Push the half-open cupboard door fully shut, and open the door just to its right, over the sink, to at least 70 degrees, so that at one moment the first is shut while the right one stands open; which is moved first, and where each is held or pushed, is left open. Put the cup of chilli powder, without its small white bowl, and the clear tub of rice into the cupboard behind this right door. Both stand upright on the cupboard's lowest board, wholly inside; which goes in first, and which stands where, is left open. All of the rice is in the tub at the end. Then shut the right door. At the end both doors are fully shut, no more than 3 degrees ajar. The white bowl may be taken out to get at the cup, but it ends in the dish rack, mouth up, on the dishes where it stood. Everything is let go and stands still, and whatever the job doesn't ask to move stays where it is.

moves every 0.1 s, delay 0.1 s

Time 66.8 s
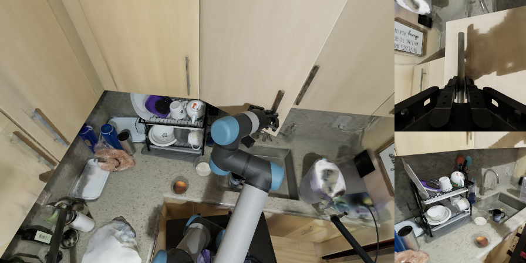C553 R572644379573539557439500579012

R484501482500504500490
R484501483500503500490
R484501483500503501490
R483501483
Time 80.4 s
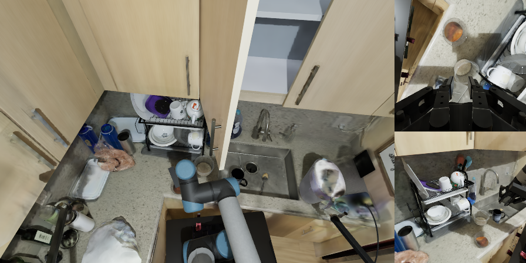C553 R493746368502593536462467587025

R529603556482524531500
R537607554482527535500
R542605549484530538500
R544595540487530537500
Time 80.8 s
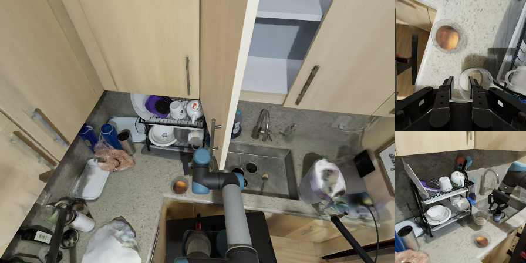C553 R498770383485596522486476596025

R541580531490528534500
R535563523493524528500
R526544515496518521500
R516528509498512514500
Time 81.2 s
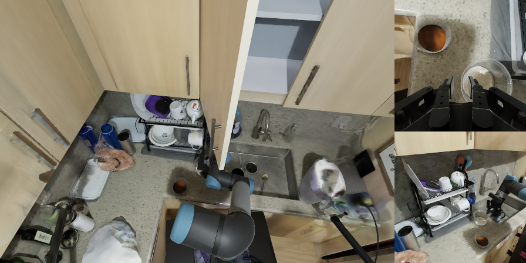C553 R508790392464591518514486598025

R509516504499507508500
R504509502499503505500
R501504501
R500502500
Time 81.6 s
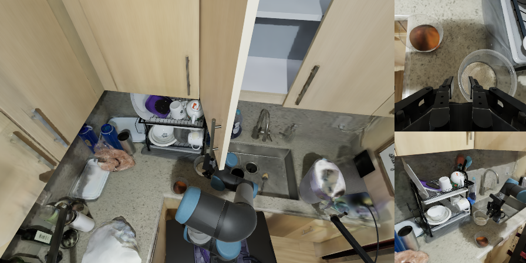C553 R511795393457588520523489597025

hold
hold
hold
hold
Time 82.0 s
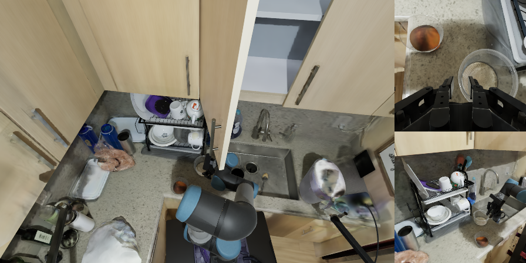C553 R511796393456588520523490597025

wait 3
R500506501
R499512501
R499515502
R496519502
R493521502
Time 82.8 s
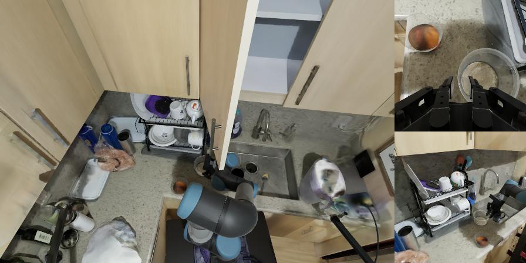C553 R511798394456588520523490597025

R491522502
R489523503
R489523503
R489523503
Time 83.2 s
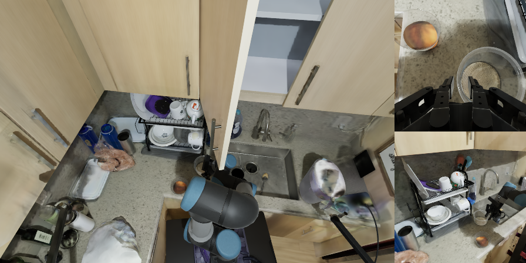C553 R510802395456588520523490597025

R490519502
R492516501
R494511499
R495508499
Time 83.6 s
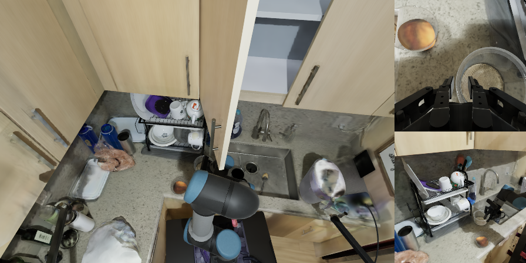C553 R508807396456588520523490597025

R497506498500500499475
R497504498500500499475
R498503497500500500475
R498502497
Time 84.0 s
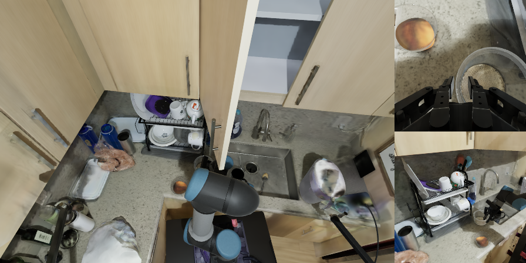C553 R507808396456588520523489597021

R499502497500500500483
R499501498499500500490
R499501498499500500490
R499501499499500500490
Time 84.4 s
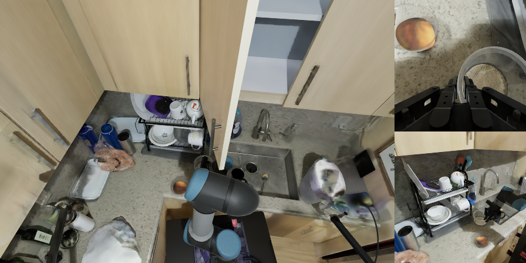C553 R507808396456588520523489597010

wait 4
R500497498
R500494497
R500494491
R499494486
R499495481
R499496478
